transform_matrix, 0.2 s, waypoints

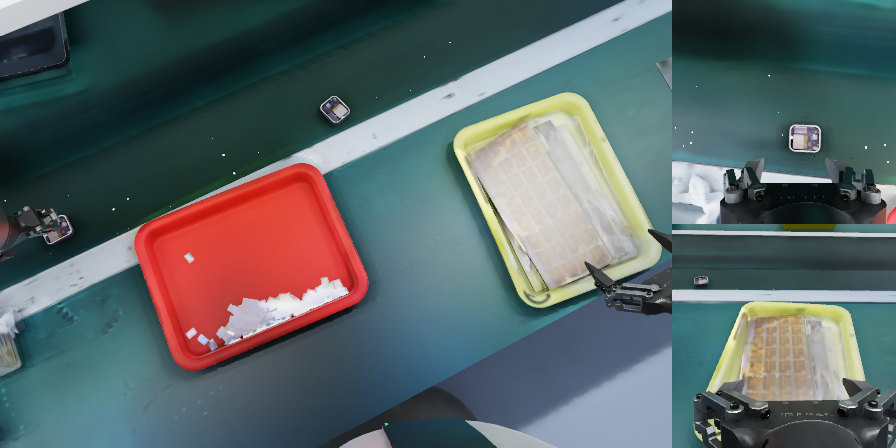R 308 -347 118, 75 26 -61, 34 -94 1, 103. L 425 486 80, 20 10 -97, 44 -90 0, 69. Camera 147 70 938, 28 -3 -96, -12 -99 0
right matrix: 0.570 0.335 0.750 0.308 0.215 -0.942 0.257 -0.347 0.793 0.014 -0.609 0.118; gripper: 0.103
left matrix: 0.873 0.443 0.202 0.425 0.431 -0.897 0.103 0.486 0.227 -0.003 -0.974 0.080; gripper: 0.069

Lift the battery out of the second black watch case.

right matrix: 0.591 0.408 0.696 0.310 0.277 -0.913 0.300 -0.356 0.758 0.016 -0.652 0.102
left matrix: 0.873 0.445 0.201 0.425 0.435 -0.895 0.095 0.486 0.222 0.005 -0.975 0.081
